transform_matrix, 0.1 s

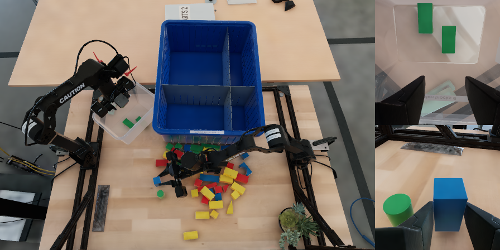R -94 135 58, -24 89 -38, 97 25 0, 27. L 202 313 175, 4 -3 -100, -77 63 -5, 39. Camera -304 22 1037, 42 0 -91, -2 -100 -1
right matrix: -0.097 0.967 -0.235 -0.094 0.371 0.254 0.893 0.135 0.924 -0.001 -0.384 0.058; gripper: 0.027
left matrix: -0.633 -0.773 0.038 0.202 -0.774 0.633 -0.029 0.313 -0.001 -0.048 -0.999 0.175; gripper: 0.039

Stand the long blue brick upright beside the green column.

right matrix: -0.095 0.967 -0.237 -0.094 0.373 0.255 0.892 0.135 0.923 -0.003 -0.385 0.052; gripper: 0.000
